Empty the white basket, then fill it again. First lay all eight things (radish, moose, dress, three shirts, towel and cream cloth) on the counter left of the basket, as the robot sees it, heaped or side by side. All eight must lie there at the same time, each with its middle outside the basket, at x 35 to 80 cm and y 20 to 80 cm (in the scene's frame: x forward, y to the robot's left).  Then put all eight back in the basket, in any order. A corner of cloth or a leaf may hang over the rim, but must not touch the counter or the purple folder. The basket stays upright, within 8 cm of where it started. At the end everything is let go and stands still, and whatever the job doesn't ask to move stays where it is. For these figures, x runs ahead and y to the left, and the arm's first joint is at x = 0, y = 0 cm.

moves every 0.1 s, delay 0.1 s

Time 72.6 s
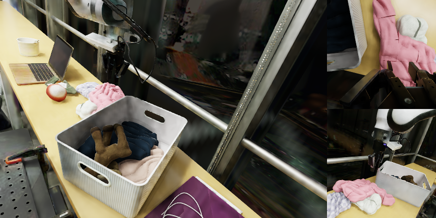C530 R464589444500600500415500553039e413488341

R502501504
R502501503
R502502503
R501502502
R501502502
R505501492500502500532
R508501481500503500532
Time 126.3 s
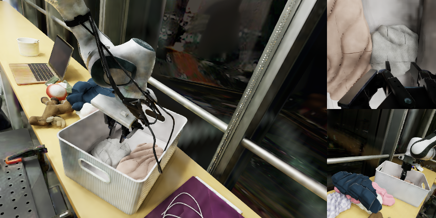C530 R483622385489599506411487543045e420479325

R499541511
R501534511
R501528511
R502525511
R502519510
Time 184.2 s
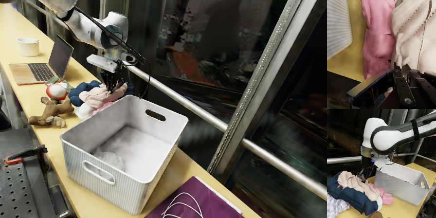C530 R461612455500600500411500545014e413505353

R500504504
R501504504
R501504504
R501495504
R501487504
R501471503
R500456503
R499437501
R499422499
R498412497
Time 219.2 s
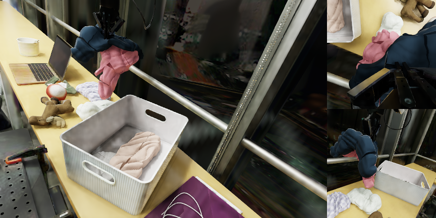C530 R453550458502600500409502542011e406492348

R498500509
R498497510
R500492510503499501490
R502486509504499500490
R503484506503499499490
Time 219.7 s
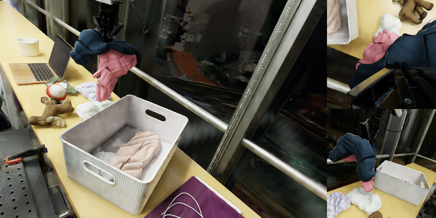C530 R451554459500600499409500541011e407494349

R502486503
R502492501
hold
R501503499
R501504499
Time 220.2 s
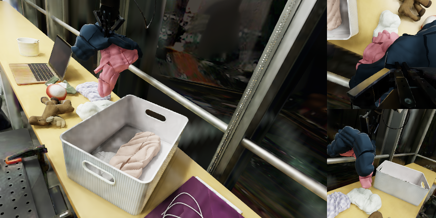C530 R452549460500600501409500541011e407495350

R501503499
hold
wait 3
R501487496501500500490
R503475493502501499490
R507460486
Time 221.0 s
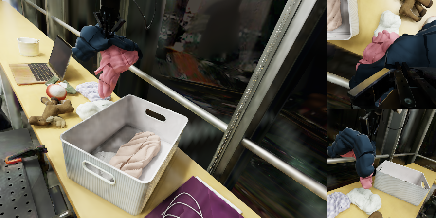C530 R453549460501600501409500541011e407494349

R509448480503501499490
R511451469500500501490
R513459461498500502490
R513472461496500503490
R514486458496500502490
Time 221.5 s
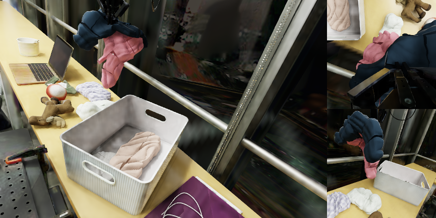C530 R457532452502600503409500541011e407488344

R514496455497500502490
R512500452
R512501449
R512500446
R510500446
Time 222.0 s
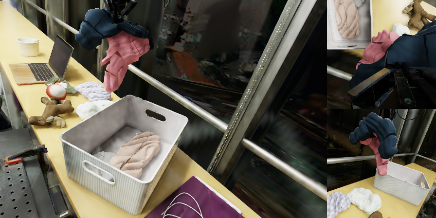C530 R465531438500600500409500541011e407479335

R509501445
R509502445
R508502447
R508502448
R509502448
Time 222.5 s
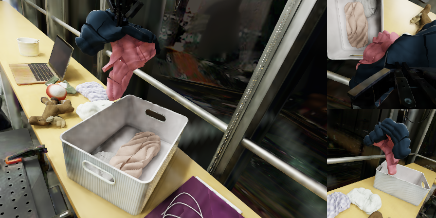C530 R472530420499600499409500542011e404470323

R508503450
R508503450
R509502450
R508502452
R509502452
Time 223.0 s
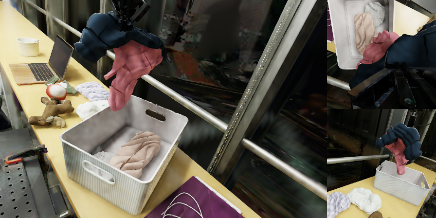C530 R478531403499600499409500542011e401464313

R509502452
R509502454
R509502454
R509503454502500499490
R509503456
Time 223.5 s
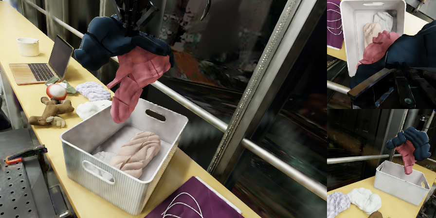C530 R484531386499600499409499542011e398461305

R508511457
R508518459
R506522462
R503532471
R500539479
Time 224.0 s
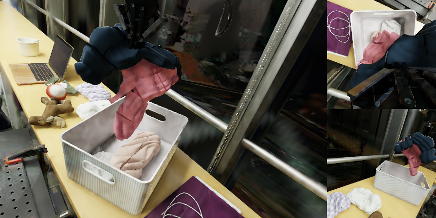C530 R490536371499600500410499543011e395459300

R497542485
R495546492
R495547496
R496546499
R498547503
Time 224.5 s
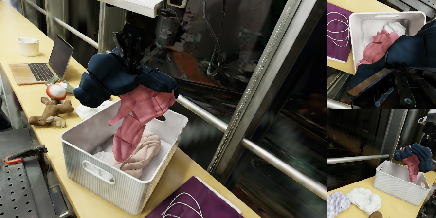C530 R490553368499600500409499543010e396460300

R500548506
R501545508
R502545511
R502546515
R502542516
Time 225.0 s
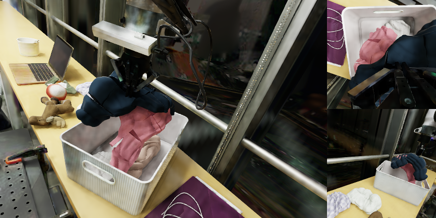C530 R492569370499600500410499543010e401462304

R502543518
R503544520
R502540519
R503542520
R504543522
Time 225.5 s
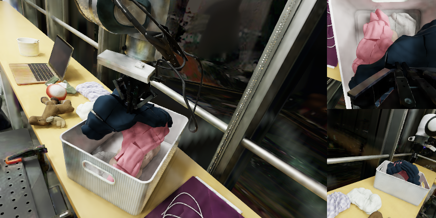C530 R494585374500600500409500542010e408466311

R505539522
R506541523
R506542524
R506540524
R505537522
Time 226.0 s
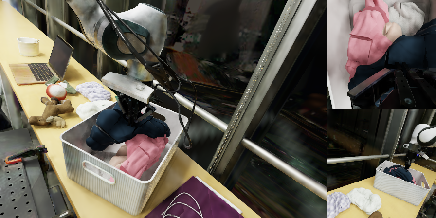C530 R496600379500600500409500541010e414472317

R504533520
R502528518
R502521516
R501519515
R500518515
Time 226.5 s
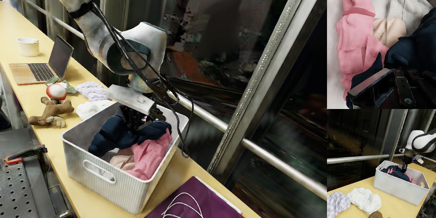C530 R497608381499600499409500541010e419477322

R499518514
R499516514
R498516514
R498517513
R497519513
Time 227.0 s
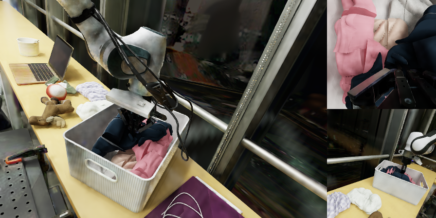C530 R498610382500600499409500541010e420478323

R497520513
R497519513
R497517513
R496516513
R496514513
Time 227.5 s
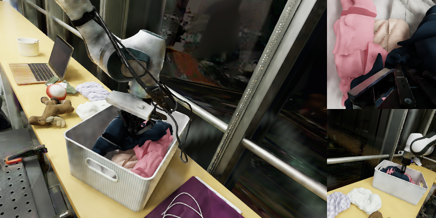C530 R498612382500600499409500541010e420479323

R496514513
R496513513
R496512512
R497509510
R497507508
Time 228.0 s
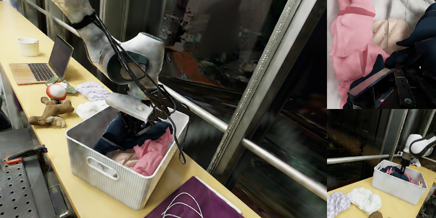C530 R498614383500600500409500541010e421480324

R497506506
R497505505
R497505505
R497505505
R497505505
R497505504
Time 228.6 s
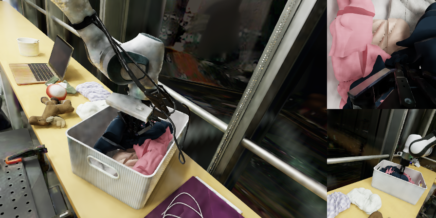C530 R498614384500600500409500542010e421480324

R497505504
R497505504
R497505504
R497505504
R497504504
R497504504
R497504503
R497504503
R497504503
R497504503
R497504503
R497504503
R497504503500501500529
R497504503500501500529
R497504503500500500528
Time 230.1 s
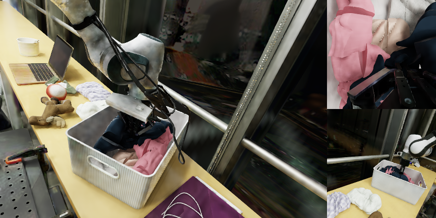C530 R498615385500600501409500542020e422480324

R498502500499500500519
R500499498499500500510
R503498495
R504497495
R504497495
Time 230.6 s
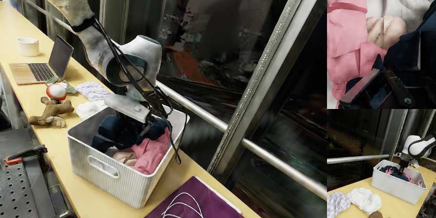C530 R496616386500600501409499542039e422481325

R503497495
R503497496
R502497496
R502498496
R501498497
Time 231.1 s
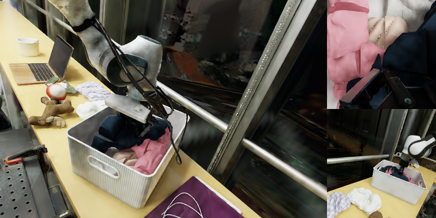C530 R497616386500600501409500543039e422481325

R500488498
R500478498
R499460499
R497444500
R494433500
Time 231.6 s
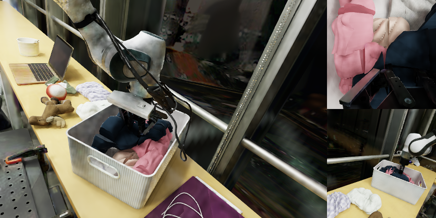C530 R499609385501600500409501542039e420479323

R491429500
R490439499
R489451499
R489472499
R489488499
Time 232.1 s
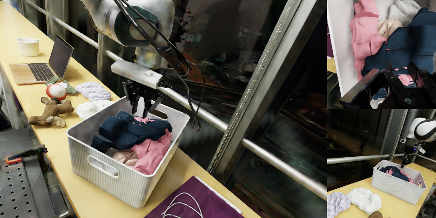C530 R500587385501600500409501542039e414472317

R490498500
R490501500
R491501500
R491501501
R491501501
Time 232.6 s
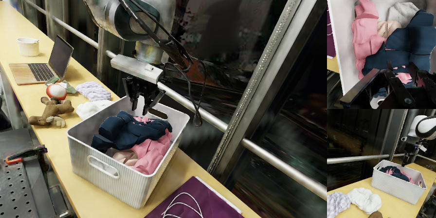C530 R499586385501600500409501542039e413471317

R492501502
R493500502
R495499501
R497498500
R499498499
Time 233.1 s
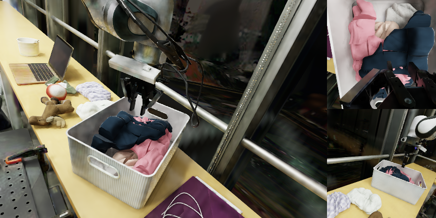C530 R497587385500600499409500542039e413471317

R499498499
hold
hold
hold
hold
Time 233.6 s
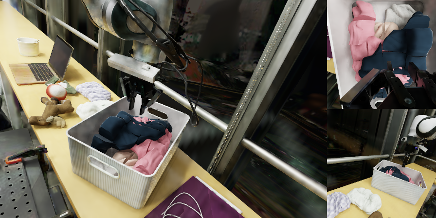C530 R497586385500600499409500542039e412470316

hold
R502501501
R502501501
R502501501
R494501509501500500522
R486501518501500500522
R476501528501501500519
R469501534501501500510
R467501535
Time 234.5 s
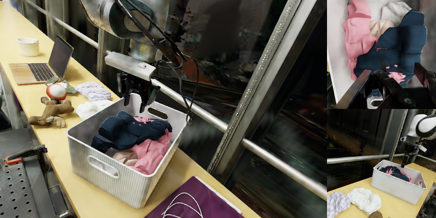C530 R492586390500600500410500543061e411470317

R467501535
R467501534
R469501533
R469501533
R470501534
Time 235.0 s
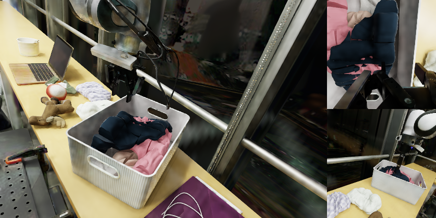C530 R478586404499600501410499543061e408470321

R472501534499501499500
R472502535
R474502537
R475503537
R476504538
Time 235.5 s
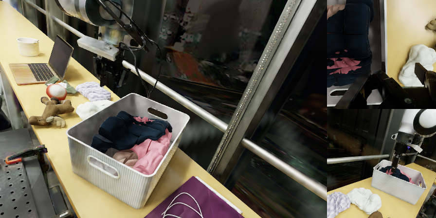C530 R465585416498600502410498544061e405471324

R476505539498501498500
R476505538497501498500
R477505537497501498500
R479505534497500499500
R483504529497500499500
